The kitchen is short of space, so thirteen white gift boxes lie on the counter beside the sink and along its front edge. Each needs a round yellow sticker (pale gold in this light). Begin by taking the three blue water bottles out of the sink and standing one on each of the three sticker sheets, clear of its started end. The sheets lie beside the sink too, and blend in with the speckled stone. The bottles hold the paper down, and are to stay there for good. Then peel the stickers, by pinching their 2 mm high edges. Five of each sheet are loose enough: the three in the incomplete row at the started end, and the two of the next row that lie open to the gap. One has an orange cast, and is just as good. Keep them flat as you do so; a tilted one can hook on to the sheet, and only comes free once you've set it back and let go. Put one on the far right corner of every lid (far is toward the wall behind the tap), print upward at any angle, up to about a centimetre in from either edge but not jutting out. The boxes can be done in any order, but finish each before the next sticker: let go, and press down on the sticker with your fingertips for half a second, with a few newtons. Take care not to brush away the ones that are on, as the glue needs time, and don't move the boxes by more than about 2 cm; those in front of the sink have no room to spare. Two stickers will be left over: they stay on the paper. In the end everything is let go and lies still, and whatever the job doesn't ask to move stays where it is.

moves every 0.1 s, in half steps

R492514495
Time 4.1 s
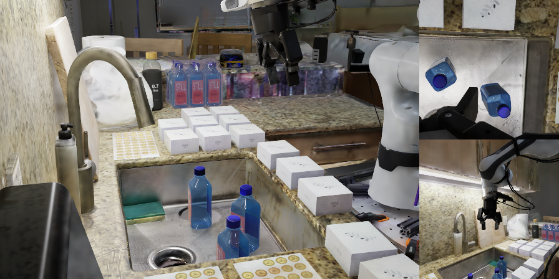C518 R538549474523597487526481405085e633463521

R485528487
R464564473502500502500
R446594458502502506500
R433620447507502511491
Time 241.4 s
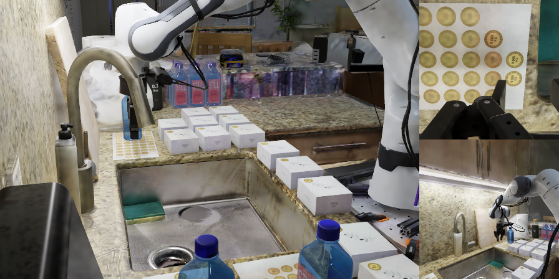C518 R446600550498600498521498402040e558493524

R462584499505500494500
R477566510506500496500
R483530513
R485502511
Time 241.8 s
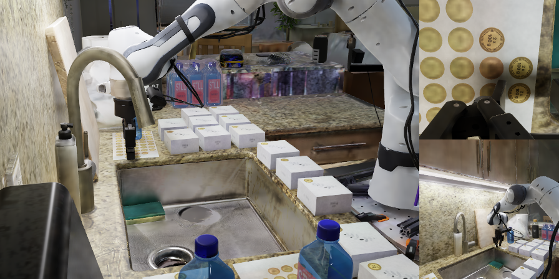C518 R444613549500600498521498402040e552501524

R487484511
R489478511
R493488511
R495494510
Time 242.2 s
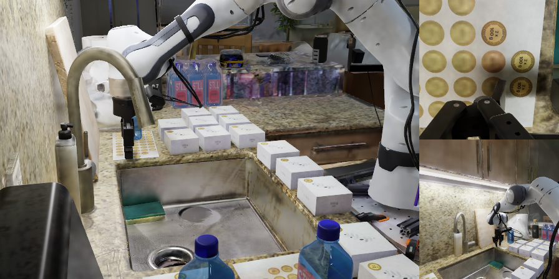C518 R443612549499600498521499402040e551501524

R497500510
R499504508
R499504508
R497502508
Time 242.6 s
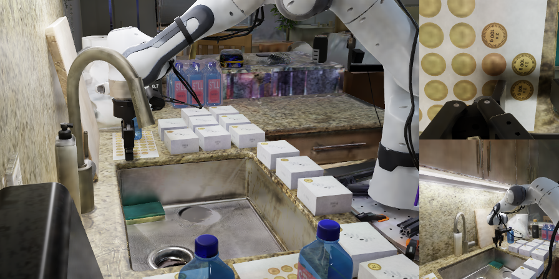C518 R443613549500600498521499402040e551502524

R495498508
R495496508
R495496508
R495496508
R495496508
R497496508
R500498506
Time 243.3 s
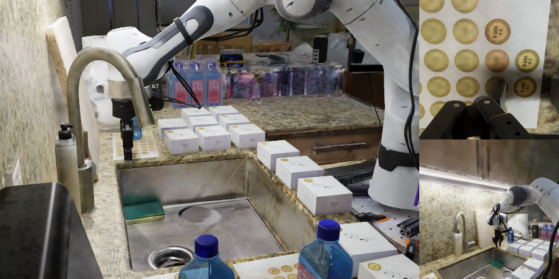C518 R442613550499600499521500402040e551502524

R502498504
R504498504
R504498502
R506498500
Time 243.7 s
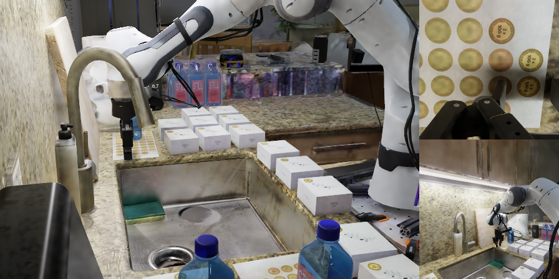C518 R442613551499600500521500402040e551503524

R504498500
R504498498
hold
hold
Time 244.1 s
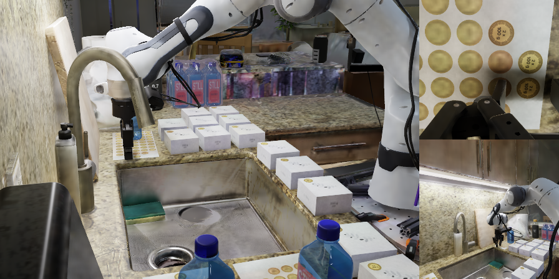C518 R443613551500600500521500402040e551503524

R502500498500500500469
R502502498500500500469
R500502498500500500472
R502502498500500500482
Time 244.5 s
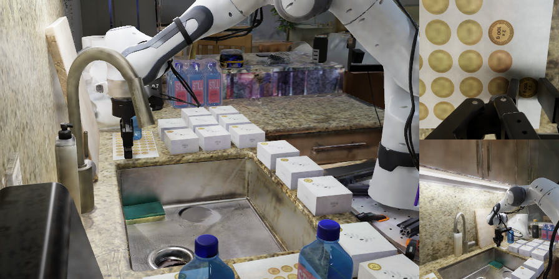C518 R443613551500600500521500402018e551503524

R502504498500500500491
R500502500498500500491
R508492497498500500491
R514482497
R514468497
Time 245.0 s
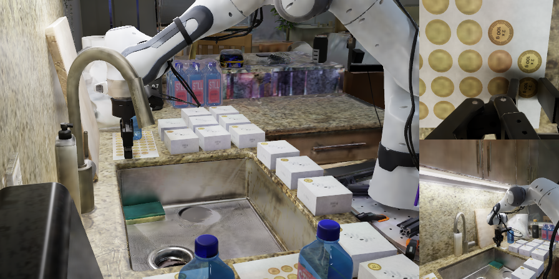C518 R443612551500600500521500402018e551502524

R514454497
R514438495
R514428495
R514426495
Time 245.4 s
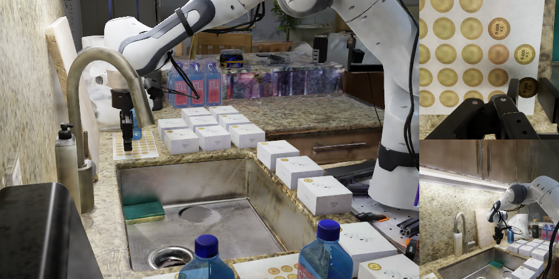C518 R443606550500600500521500402018e552500524

R514430497
R512442497
R510456497
R510472497
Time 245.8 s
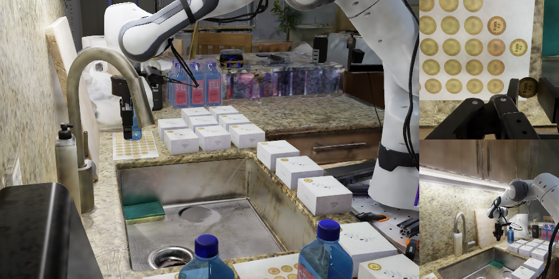C518 R443598550500600499521499402018e555496524

R508484497
R508490497
R508492497
R508492497
R508492497
R508492497
R508492497
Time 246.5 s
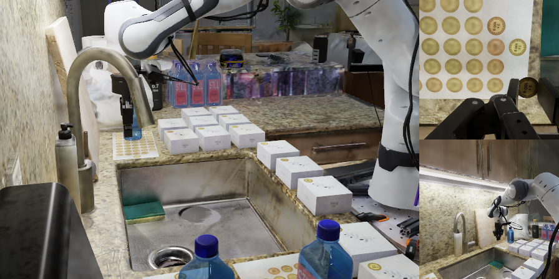C518 R443597550500600499521499402018e555496524

R506496498
R506498498
R506502498
R506504498
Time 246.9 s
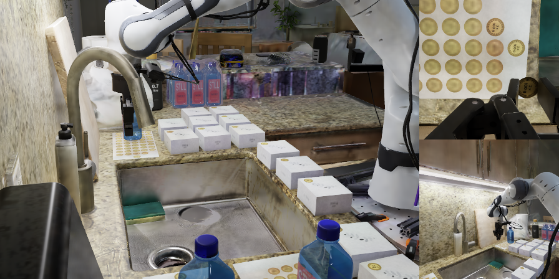C518 R444596550501600499521499402018e555495524

R504502498
hold
hold
R496500500
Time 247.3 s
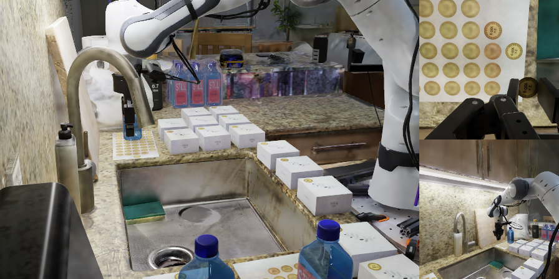C518 R445596550501600499521499402018e556495524

R496500500
R496502500
R496502500
R496502500
R496502502
R496502502
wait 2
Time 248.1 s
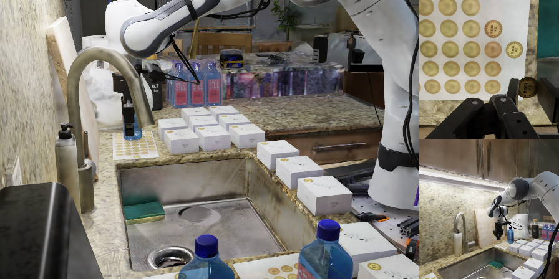C518 R444596550500600499521499402018e556495524

R513500515
R528498528
R565494559
R597488582
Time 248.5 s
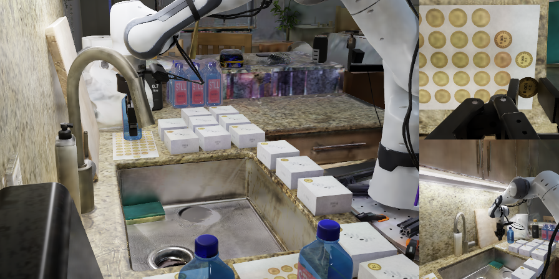C518 R448597555500600501520500402018e558492525

R623482602
R640478611
R640476615
R634478615
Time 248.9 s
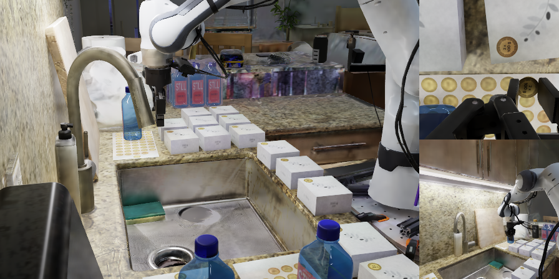C518 R466595574501600501519500402018e566484529

R615482623
R595486633
R574492642
R559496650
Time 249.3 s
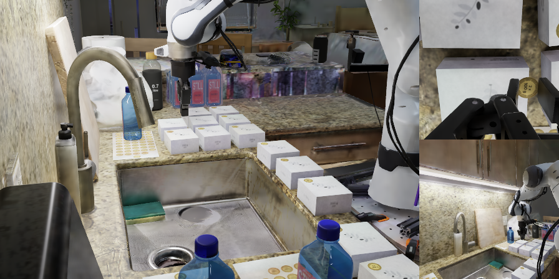C518 R482593595502600501519500402018e573480535

R541508637
R526520624498496504490
R501534584496496504490
R484546551496496504490
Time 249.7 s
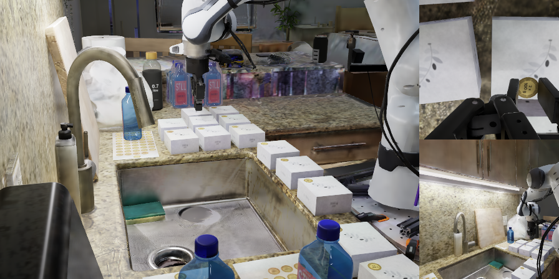C518 R491595612502600502519501402018e574481541

R472538524496496504490
R467526511496496504490
R468512507494496504490
R468504505494496504490
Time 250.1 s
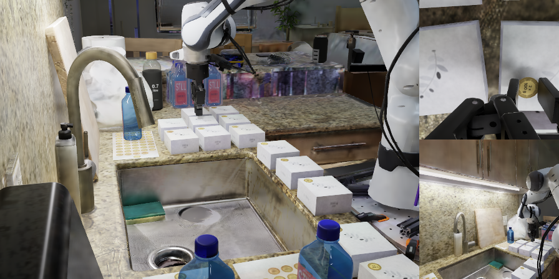C518 R491599614502600502520501402018e572484542

R470506504494496504490
R472512504494498504490
R478516504
R482516503
